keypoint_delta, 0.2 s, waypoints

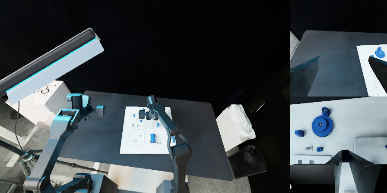R 50 781 481, -12 93 36, 99 12 0, 9. L -289 574 419, 5 63 78, 100 0 -6, 86. Camera 861, 1 75 66, 100 -1 0

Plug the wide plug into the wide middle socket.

R487501494508500502490498502 L500500500504499500495499500
